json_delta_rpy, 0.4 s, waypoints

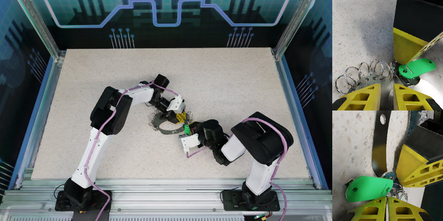R 306 -105 18, 71 46 -53, 46 26 85, 3. L 343 -70 16, -35 -78 -51, -92 40 2, 15. Camera -159 -2 953, 50 1 -86, 0 -100 -1

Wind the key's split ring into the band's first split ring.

{"right": {"position": {"x": 0.7, "y": 1.7, "z": 2.7}, "rotation": {"roll": 0.1, "pitch": 0.2, "yaw": 0.1}, "grip": 0.00}, "left": {"position": {"x": -3.5, "y": 3.8, "z": -0.3}, "rotation": {"roll": 10.0, "pitch": -3.4, "yaw": 0.1}, "grip": 0.15}}
